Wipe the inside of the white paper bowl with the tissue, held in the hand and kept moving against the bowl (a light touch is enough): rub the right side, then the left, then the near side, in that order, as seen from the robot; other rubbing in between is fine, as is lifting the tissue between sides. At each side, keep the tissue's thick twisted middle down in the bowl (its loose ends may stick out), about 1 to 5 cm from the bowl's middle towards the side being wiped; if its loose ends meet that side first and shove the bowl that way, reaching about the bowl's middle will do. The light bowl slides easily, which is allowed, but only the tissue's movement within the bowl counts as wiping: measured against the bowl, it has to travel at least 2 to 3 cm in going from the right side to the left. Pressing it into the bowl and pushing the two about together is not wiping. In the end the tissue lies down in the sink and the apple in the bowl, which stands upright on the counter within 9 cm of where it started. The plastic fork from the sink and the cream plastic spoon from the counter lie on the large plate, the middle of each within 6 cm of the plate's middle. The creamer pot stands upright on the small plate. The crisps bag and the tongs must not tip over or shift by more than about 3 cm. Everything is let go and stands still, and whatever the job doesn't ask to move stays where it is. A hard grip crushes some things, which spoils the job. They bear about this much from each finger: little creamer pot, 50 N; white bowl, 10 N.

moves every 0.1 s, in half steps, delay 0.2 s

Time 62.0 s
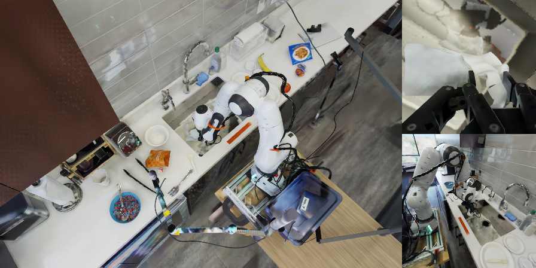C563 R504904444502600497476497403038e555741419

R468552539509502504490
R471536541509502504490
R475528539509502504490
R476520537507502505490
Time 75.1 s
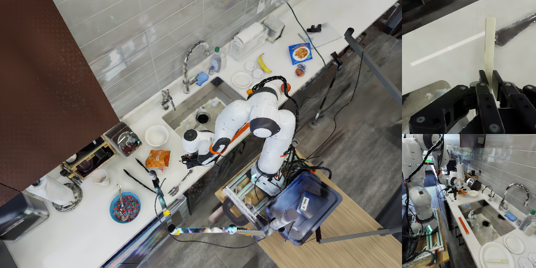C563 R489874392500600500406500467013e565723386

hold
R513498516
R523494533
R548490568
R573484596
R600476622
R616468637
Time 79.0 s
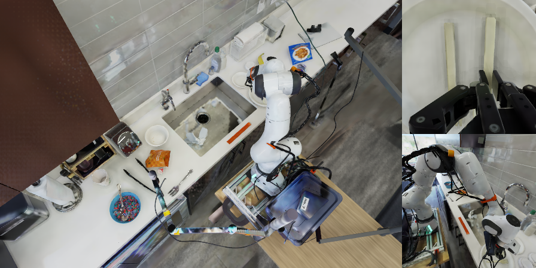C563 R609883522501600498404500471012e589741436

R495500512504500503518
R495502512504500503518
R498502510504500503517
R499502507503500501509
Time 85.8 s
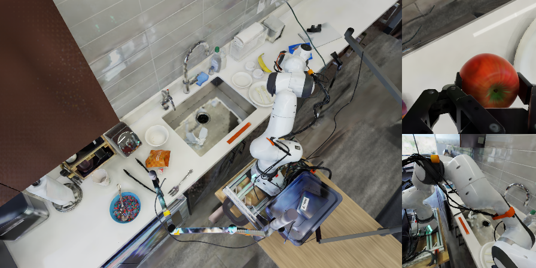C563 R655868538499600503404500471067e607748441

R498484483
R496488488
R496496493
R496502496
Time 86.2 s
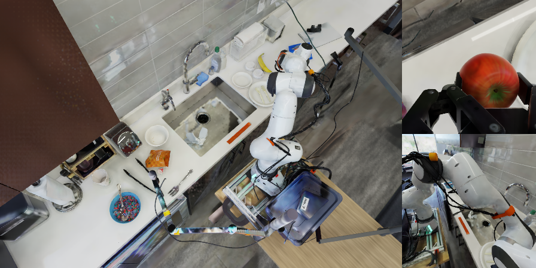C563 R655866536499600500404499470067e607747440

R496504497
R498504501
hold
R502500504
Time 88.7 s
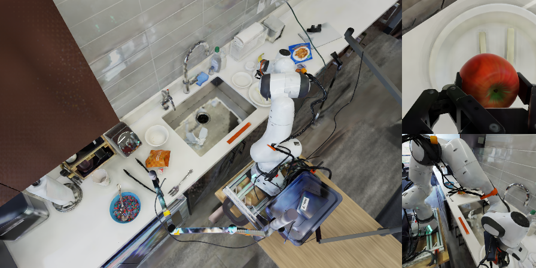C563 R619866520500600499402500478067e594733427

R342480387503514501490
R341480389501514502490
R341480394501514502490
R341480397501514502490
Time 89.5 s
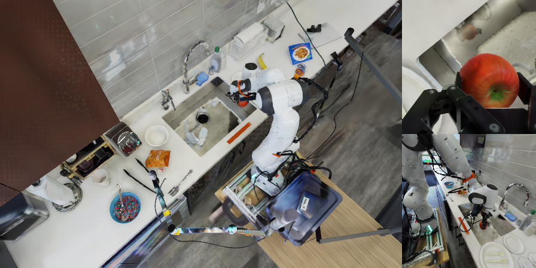C563 R568863491501600499400501491067e586721404

R346484407501514502490
R347484409501514502490
R348486411501514502490
R348486411500514500490
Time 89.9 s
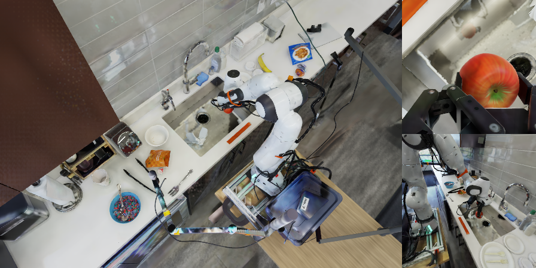C563 R542862477500600499400500497067e583720398

R347486414500514500490
R343486420500514500490
R339486424499514498490
R335492431498514496490
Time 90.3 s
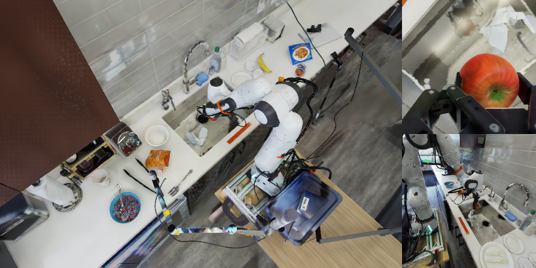C563 R518860462499600500400499503067e579720395

R333498434497514495490
R328502439495514494490
R325506445495514494490
R319508452494514492490
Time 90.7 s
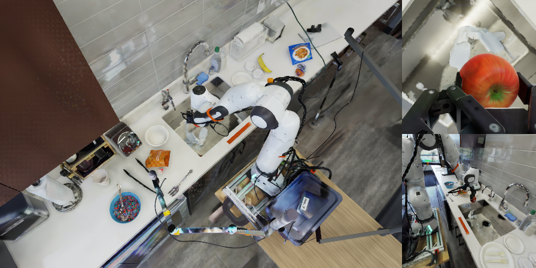C563 R493857449497600502400497509067e572721394

R317510460494516492490
R312512469494516492490
R307514476496514491490
R314528482496514493490
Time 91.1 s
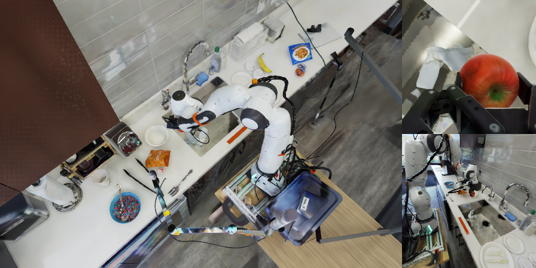C563 R471856440497600502401497514067e562726396

R321542487496514493490
R358572493496512493490
R390596499496508491490
R434604506497506490490
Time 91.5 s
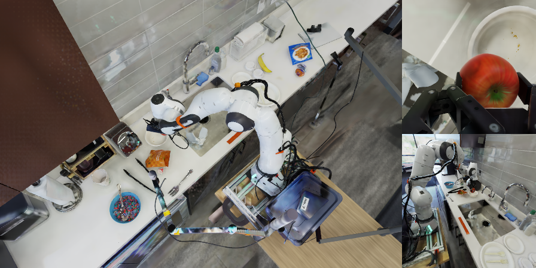C563 R442858434496600501402496521067e545738399

R463598512498504492490
R479574513498502492490
R486552512
R485532510
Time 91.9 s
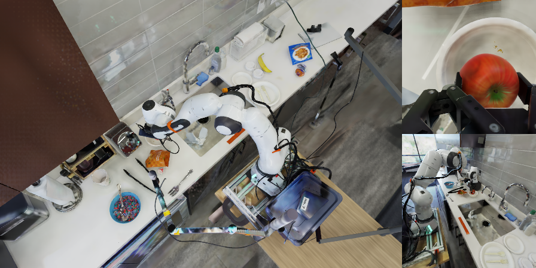C563 R432872433499600500403499524067e534750402

R488522508
R490516507
R490512507
R490510507
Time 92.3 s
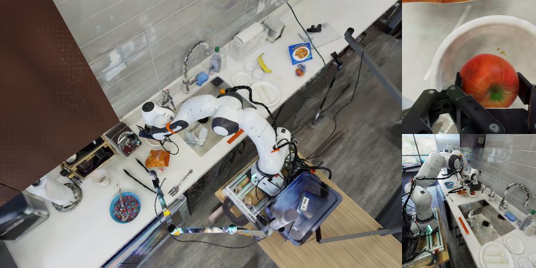C563 R432876434500600500403500524067e532754403

R489510505
R491510504502500499517
R493510504502500499517
R493510504500500500517
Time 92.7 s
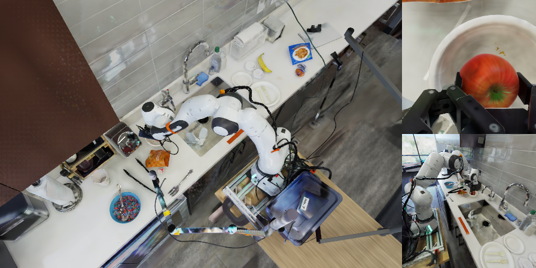C563 R431876434500600500403500524067e532754403

R495508503499500498511
R499508503
R503506501
R505504497
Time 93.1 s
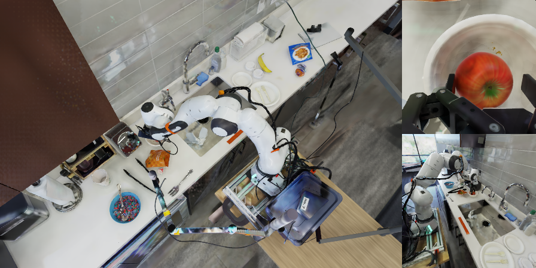C563 R430877435500600500403499524084e531755403

R505500497
R505496497
R505496497
R505496497
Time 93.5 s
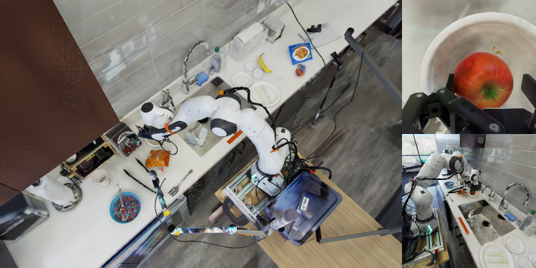C563 R430878435500600500403500524084e531756403

R504498498
R503498496
R501498497
hold
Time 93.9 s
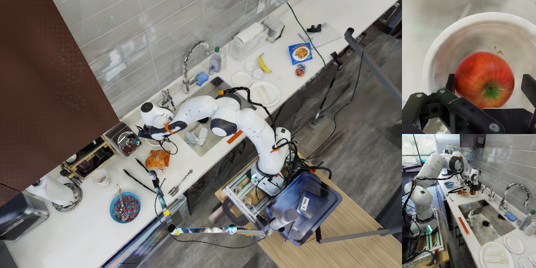C563 R430878435501600500403501524084e531756403

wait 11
R502478499
R502458499
R504422494
R504394487
R511400454503496501500
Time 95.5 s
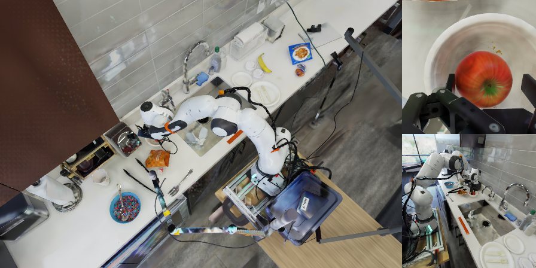C563 R430875435501600500403501524084e531754403

R517414427503494501500
R529454380504490500489
R542484347505488497489
R551502325506486499485
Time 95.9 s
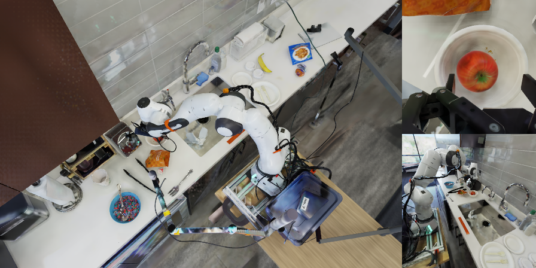C563 R429860429500600500402500521082e535747398

R550508318509486500493
R548510324513486503487
R546512329513484504492
R540530352521486505491
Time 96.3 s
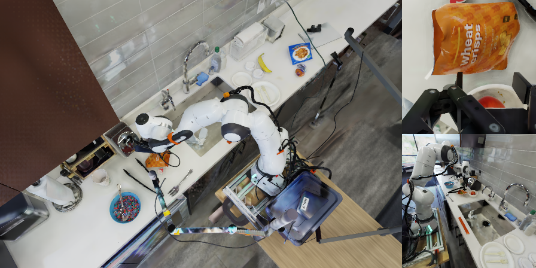C563 R434859401503600500401503512064e539740389

R534546376525490505500
R523564421530496507500
R512576461533498508500
R499570494529502508500
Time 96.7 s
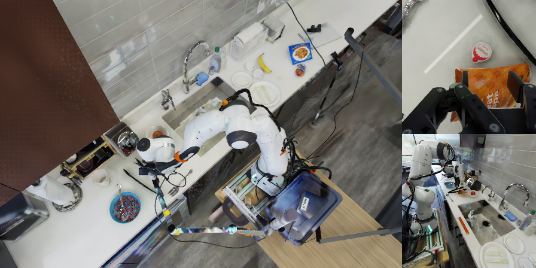C563 R440862377505600509400504503053e540738380

R491564509522502509500
R484546513513502509500
R480528510509502509500
R479516506505502511500
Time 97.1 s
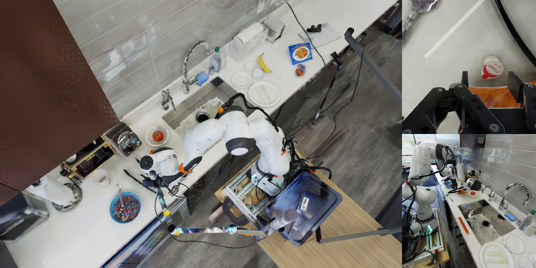C563 R443870373505598521400505503053e538740374

R479510502504500509500
R479510502503500510500
R479510499503500510500
R484512499504500507500
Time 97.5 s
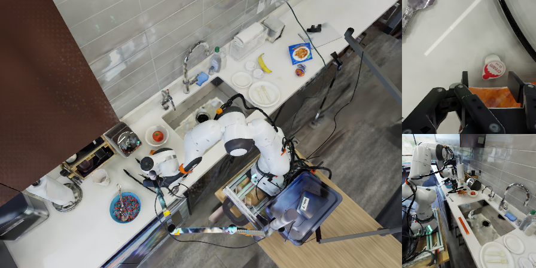C563 R443871374505597523400504503053e537741374

R491512500
R496510500
R497504499
hold
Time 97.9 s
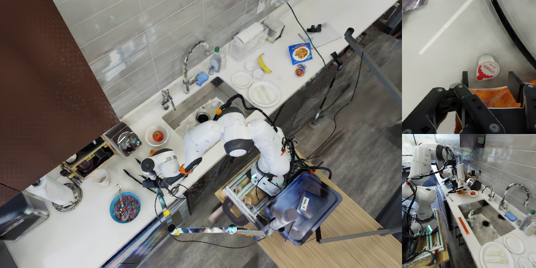C563 R441873374502597524400501503053e537741374

R498496501
R498496501
hold
hold
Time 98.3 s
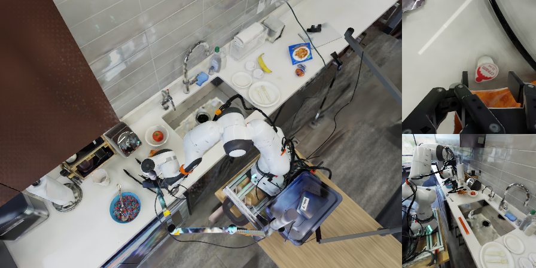C563 R440873374501597525400500503053e536742374

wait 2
R500518504
R498536510
R496552515
R493562517
R491556513
R491548509
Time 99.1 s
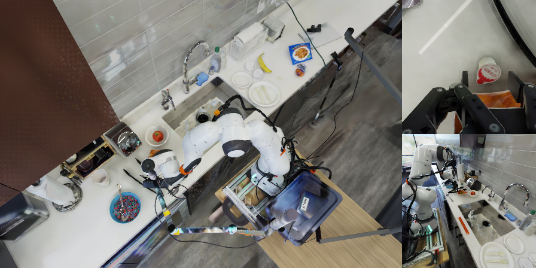C563 R441877375502597525400501503053e535743374

R491532504
R492522502
R492510502
R494504501
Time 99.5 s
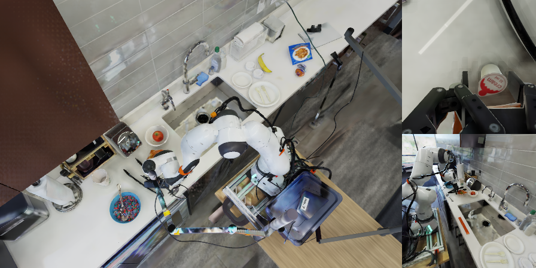C563 R441883377502597525400502503053e532747374

R494502501
R496502500
R496502500
R496504500
R496504500499500503460
R497502499498500501460
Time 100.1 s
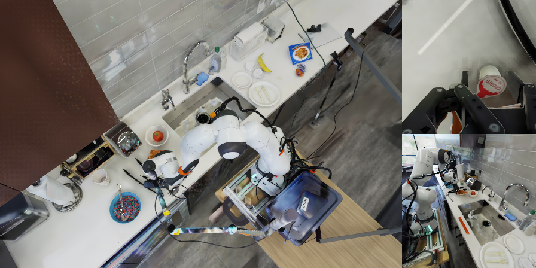C563 R440884377502597525400501503053e531748374

R500502500498500501460
R500502500498500501460
R501484497500500500466
R501466493500502500466
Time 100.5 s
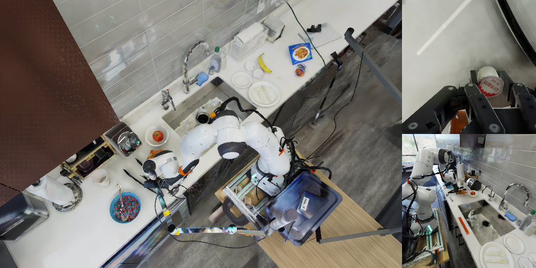C563 R440885377501597525400500503034e531748374

R503446487500502500466
R504428482
R511428481
R518434482
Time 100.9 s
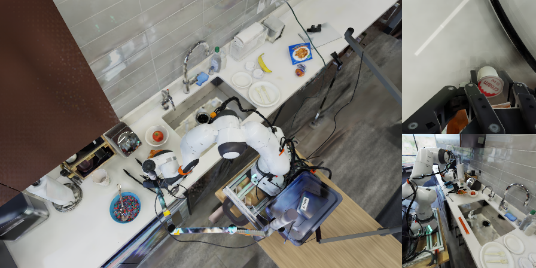C563 R438882377499597524400498503034e532747374

R524454486499502494490
R526472489498502492490
R529482490498502492490
R529488490498502492490
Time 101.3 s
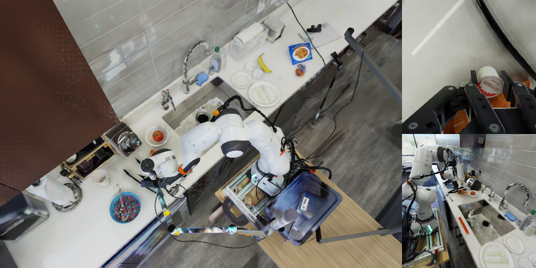C563 R436875375497597525400497503034e534744374

R529488490498502492490
R529488490498502492490
R524486490498500492490
R519488493
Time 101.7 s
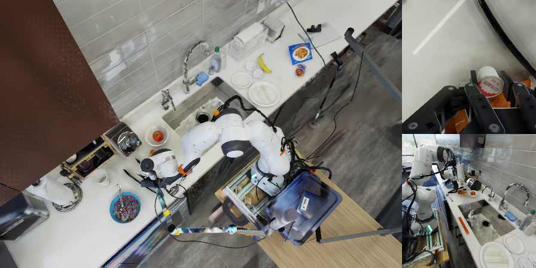C563 R437875375499597525400498504034e535744374

R512490496
R506496499
hold
hold
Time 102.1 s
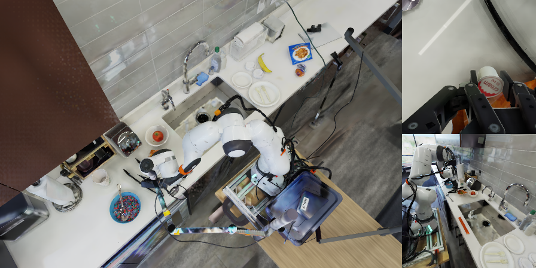C563 R440873374501597524400500504034e536742373

R499504503
R496502502
R496502502
R495502503
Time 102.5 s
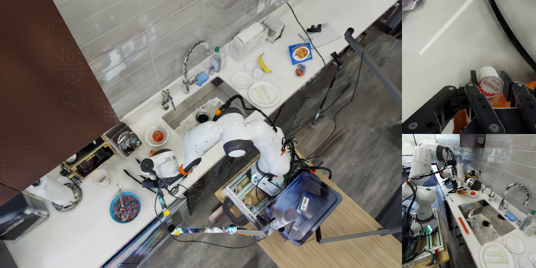C563 R440873374502597524400501503034e536742373

R495502503
R495502503
R495502503
R496502502
R496502500
R496502500
R496502500
R496502500
R495502498
R513492500499502503490
R533484503499504503490
R572466515499510503490
R612448527499514503490
R640442560497520504490
R657444589498524505490
